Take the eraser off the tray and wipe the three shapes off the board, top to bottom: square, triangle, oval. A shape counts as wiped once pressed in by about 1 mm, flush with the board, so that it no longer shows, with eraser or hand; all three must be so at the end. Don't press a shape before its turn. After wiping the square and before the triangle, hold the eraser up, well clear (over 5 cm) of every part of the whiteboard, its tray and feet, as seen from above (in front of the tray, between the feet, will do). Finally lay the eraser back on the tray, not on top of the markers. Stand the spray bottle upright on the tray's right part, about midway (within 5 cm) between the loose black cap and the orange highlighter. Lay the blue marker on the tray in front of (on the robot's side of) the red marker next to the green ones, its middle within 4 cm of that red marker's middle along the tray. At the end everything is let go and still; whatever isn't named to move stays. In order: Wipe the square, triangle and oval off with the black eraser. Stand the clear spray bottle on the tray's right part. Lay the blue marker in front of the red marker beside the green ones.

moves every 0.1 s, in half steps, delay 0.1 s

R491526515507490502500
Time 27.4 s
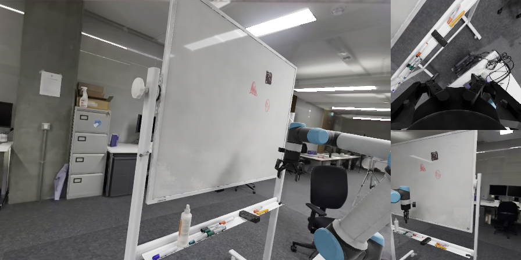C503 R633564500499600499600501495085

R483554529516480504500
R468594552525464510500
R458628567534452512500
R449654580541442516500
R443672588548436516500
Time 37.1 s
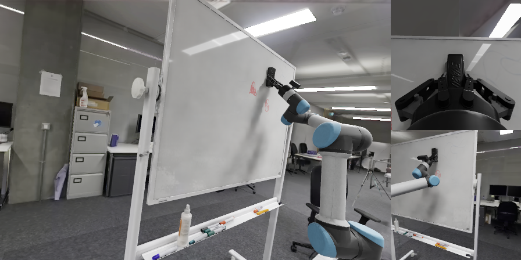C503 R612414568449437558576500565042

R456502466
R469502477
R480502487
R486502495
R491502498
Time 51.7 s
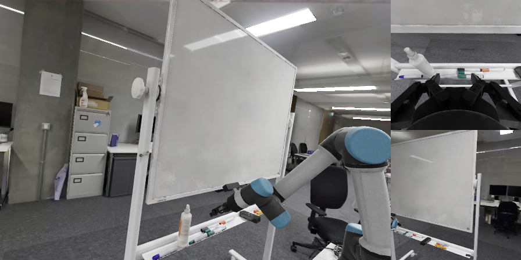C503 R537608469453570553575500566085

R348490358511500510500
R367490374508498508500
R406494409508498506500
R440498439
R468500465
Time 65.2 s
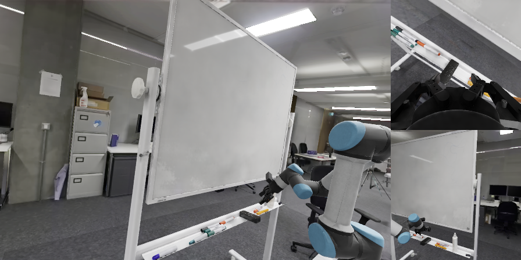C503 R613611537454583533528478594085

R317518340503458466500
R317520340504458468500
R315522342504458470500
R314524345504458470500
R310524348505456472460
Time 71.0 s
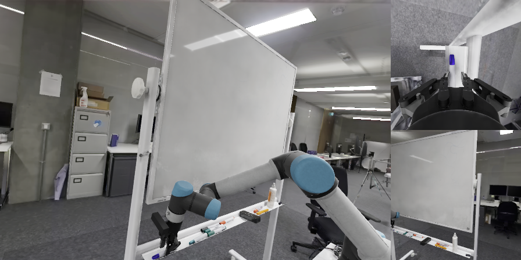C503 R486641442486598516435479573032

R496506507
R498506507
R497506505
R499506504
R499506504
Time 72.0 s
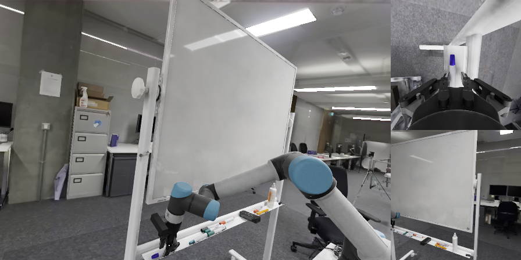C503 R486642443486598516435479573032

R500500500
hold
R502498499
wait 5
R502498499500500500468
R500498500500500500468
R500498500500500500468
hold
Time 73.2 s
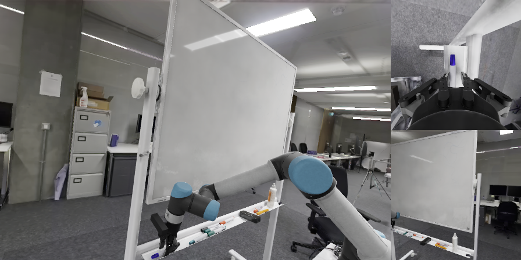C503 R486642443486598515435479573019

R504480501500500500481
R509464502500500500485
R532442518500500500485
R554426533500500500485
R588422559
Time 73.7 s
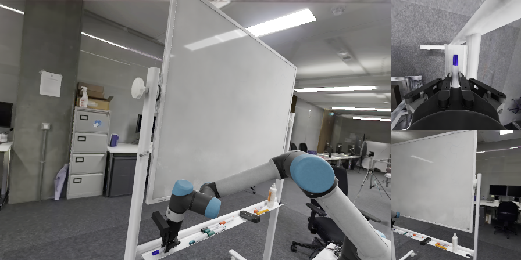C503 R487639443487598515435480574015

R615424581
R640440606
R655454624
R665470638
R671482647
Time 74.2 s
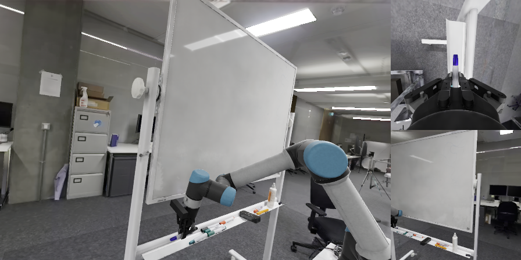C503 R505630456487598515435480574015

R673490653
R675494654
R676496656
R676496656
R676496656
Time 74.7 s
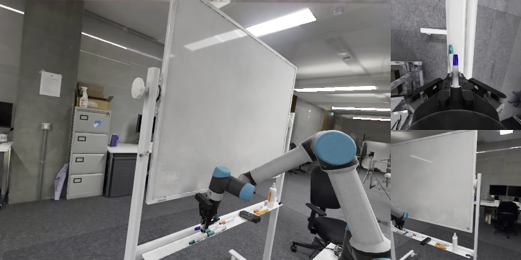C503 R531628479487598515435480574015

R676496656
R671504651
R663510647
R649524634
R634536624
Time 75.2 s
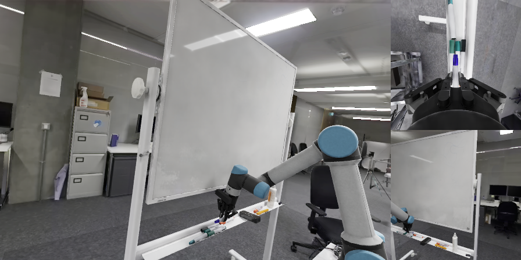C503 R557629501487598515435480574015

R610544603
R592550587
R563548564
R541546545
R524534529
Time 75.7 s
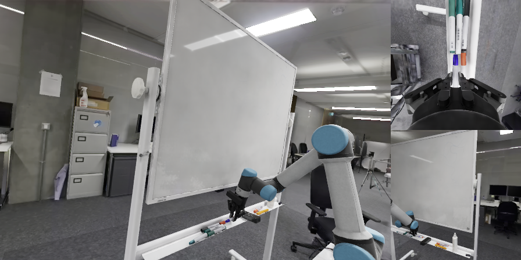C503 R573635516486598515435480574015

R513524517
R506514509
R502508506
R501506504
R499504502
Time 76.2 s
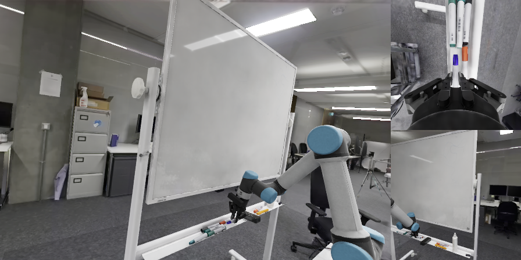C503 R576638519486598515435480574015

R499504502
hold
hold
hold
hold
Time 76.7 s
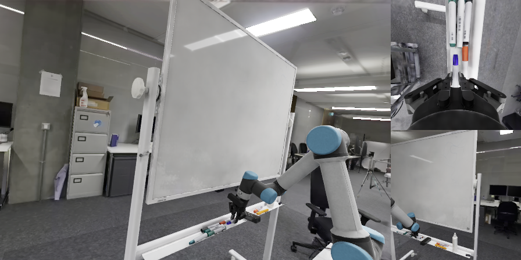C503 R575639519486598515435480574015

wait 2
R501502502
R499506502
R499512502
R499516502
R499512502
R499508502
R500504500500500500514
R500502500500500500506
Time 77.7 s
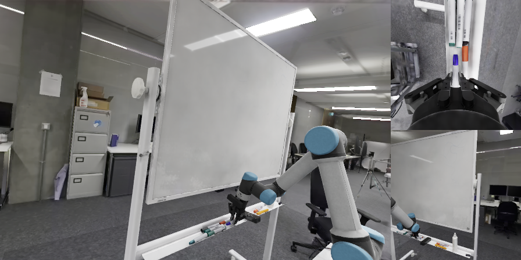C503 R575641519486598515435479573015

R500502500500500500506
R500502500500500500506
R502488499
R501474498
R508444492
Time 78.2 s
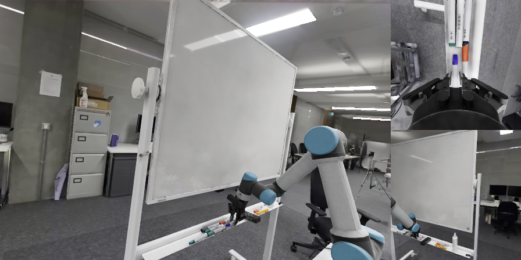C503 R575641519486598515435479573021

R513416486
R522384475
R532362465
R542346454
R549338443
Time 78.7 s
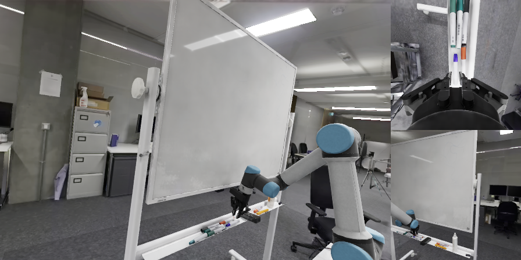C503 R577628517486598515435480573021

R549348443500500500540
R548360446500500500540
R537400459500500500540
R524432473500500500540
R514462484500500500540
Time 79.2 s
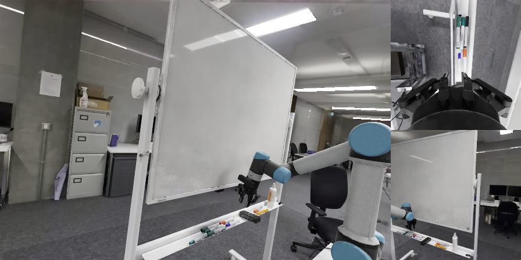C503 R584607510486598515435480574040

R508478492500500500537
R503488495502500499524
R501492498502500501524
R501494498502500501514
hold
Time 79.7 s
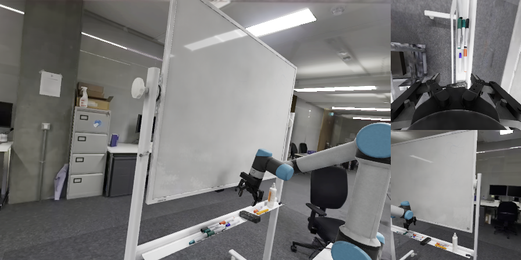C503 R585604508486598515435479573084

hold
hold
hold
hold
hold
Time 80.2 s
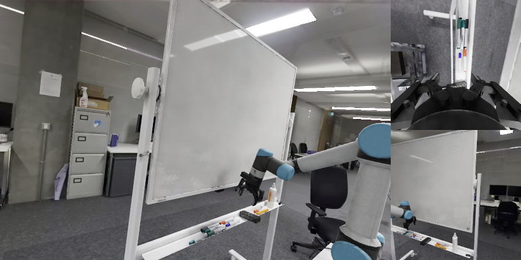C503 R585603508486598516435478573085

hold
hold
hold
hold
hold
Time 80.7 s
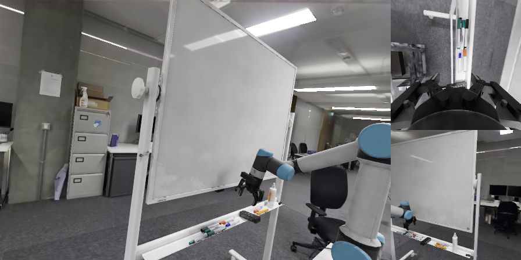C503 R585603508486598516435478573085

hold
hold
hold
hold
hold
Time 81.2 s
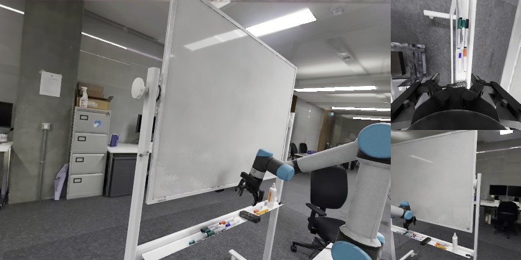C503 R585603508486598516435479573085

done
